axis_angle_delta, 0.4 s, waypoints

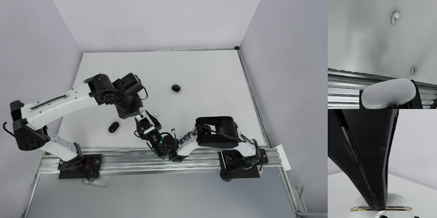R 156 86 186, 85 50 17, 48 -86 17, 54. L 161 99 223, 15 -29 -95, 32 -89 32, 0. Camera -197 -12 876, 49 0 -87, -3 -100 -2

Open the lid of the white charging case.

right position: 0.0 0.0 0.1; rotation: 1.00 -0.08 0.04 0.5; gripper: 4.4
left position: 1.1 0.4 -0.9; rotation: 0.25 -0.59 -0.76 0.3
